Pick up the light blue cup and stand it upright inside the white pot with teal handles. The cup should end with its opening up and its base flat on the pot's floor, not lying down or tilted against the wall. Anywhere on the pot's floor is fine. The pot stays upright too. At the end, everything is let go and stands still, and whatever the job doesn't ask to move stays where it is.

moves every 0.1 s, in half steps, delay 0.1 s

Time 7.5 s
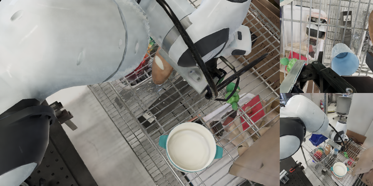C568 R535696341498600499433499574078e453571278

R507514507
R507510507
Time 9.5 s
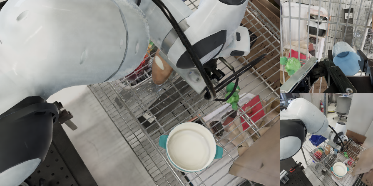C568 R536698342500600499433501574048e453573279

R498500498500500502460
R498500498500500502460
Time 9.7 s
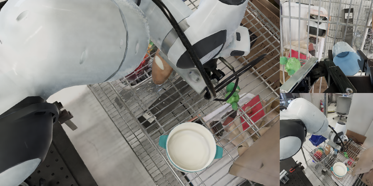C568 R536698342500600499433501574048e453573279

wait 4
R498482498
R498464498
R498430498
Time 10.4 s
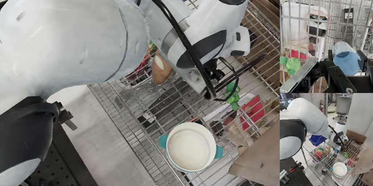C568 R536697342500600499433501574048e453573279

R496398499
R493374483
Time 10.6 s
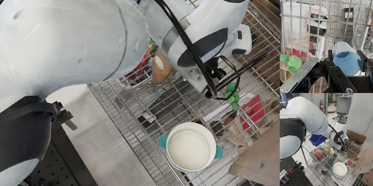C568 R537695342500600499433501574048e452571279

R486364468
R476390431
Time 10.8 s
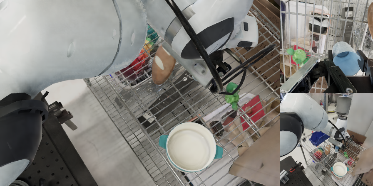C568 R539684342501600499433502574048e451566277

R464420401
R456456376501496506490
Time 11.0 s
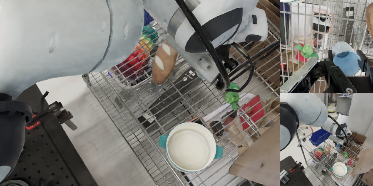C568 R539677337502600499434502575048e449561274

R452476366503494506490
R454486366505494503490
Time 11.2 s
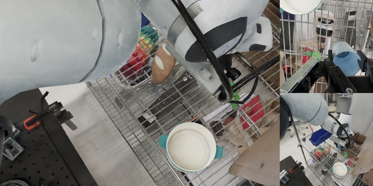C568 R538676329501600498434502575048e448557271

R453488368504494501490
R451486372504494501490
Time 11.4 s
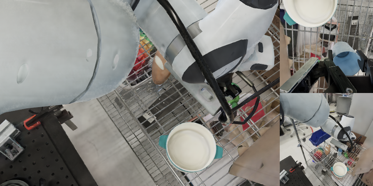C568 R537676317500600498434502575048e447551265

R452484374504494501490
R454488378504494501490
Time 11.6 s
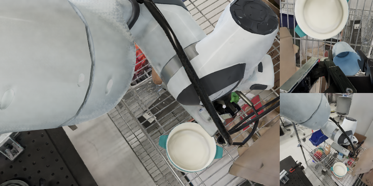C568 R535676310499600497434502575048e446549262

R459492381504496499490
R463504407504496499490
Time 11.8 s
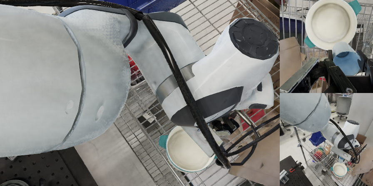C568 R534676299499600497434501575048e444545258

R468516433504496499490
R474512466506494499490
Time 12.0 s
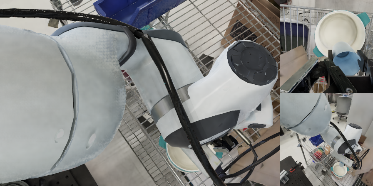C568 R533677293499600497434501575048e443544256

R480504487506494499490
R483494497504494499490
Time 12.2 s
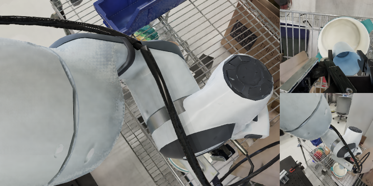C568 R531680290499600498434501575048e443544255

R488488500504496497490
R490488500504496497490
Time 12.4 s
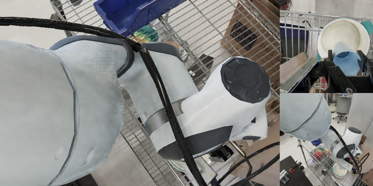C568 R531680290499600498434501575048e443543255

R488488500504496497490
R487488498
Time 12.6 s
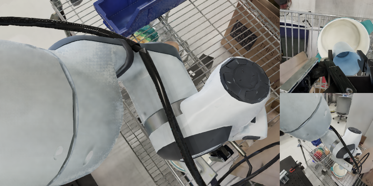C568 R531680290499600499434501575048e443543255

R489490498
R493492497
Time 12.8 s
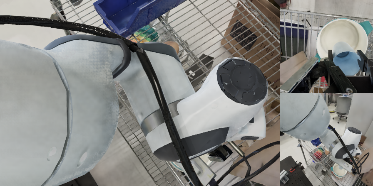C568 R530679290500600499433500574048e442542255

hold
hold
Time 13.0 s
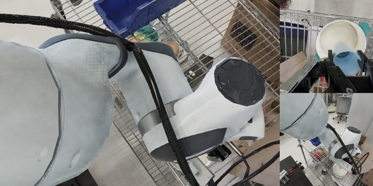C568 R529678290500600500433500574048e441541254

R504504499
R504506501
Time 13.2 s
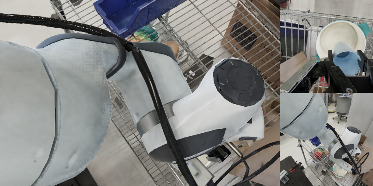C568 R529678290500600500433500574048e441541254

R505504503
R505504503
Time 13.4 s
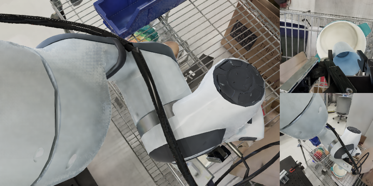C568 R529678290500600499433500574048e441541254

R505504503
R504504501
R504504501
R504504501
R504522501
R504540501
R504560501
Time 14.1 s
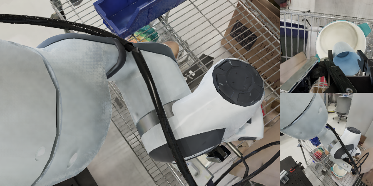C568 R529679290500600500433500574048e442542255

R504570501
R505568503500498502490
